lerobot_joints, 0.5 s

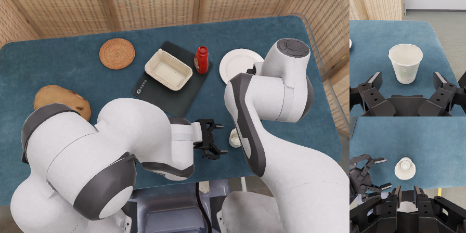R joints -16 -35 12 -156 7 111 -53, 296 -268 243, -18 1 -98, -3 -100 0, 22. L joints -24 16 -24 -147 -132 138 123, 269 -195 82, 5 -87 -50, -100 -6 1, 85. Camera 51 -2 1077, 30 -2 -95, -5 -100 0
{"right_j1.pos": -16.4, "right_j2.pos": -35.2, "right_j3.pos": 12.0, "right_j4.pos": -156.3, "right_j5.pos": 6.7, "right_j6.pos": 110.7, "right_j7.pos": -52.9, "right_grip.pos": 26, "left_j1.pos": -24.1, "left_j2.pos": 15.6, "left_j3.pos": -24.0, "left_j4.pos": -146.6, "left_j5.pos": -132.4, "left_j6.pos": 138.2, "left_j7.pos": 123.5, "left_grip.pos": 100}

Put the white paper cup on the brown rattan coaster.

{"right_j1.pos": -16.4, "right_j2.pos": -35.3, "right_j3.pos": 12.1, "right_j4.pos": -156.4, "right_j5.pos": 6.7, "right_j6.pos": 110.7, "right_j7.pos": -52.8, "right_grip.pos": 27, "left_j1.pos": -24.7, "left_j2.pos": 19.8, "left_j3.pos": -23.0, "left_j4.pos": -144.4, "left_j5.pos": -134.1, "left_j6.pos": 137.7, "left_j7.pos": 127.2, "left_grip.pos": 100}
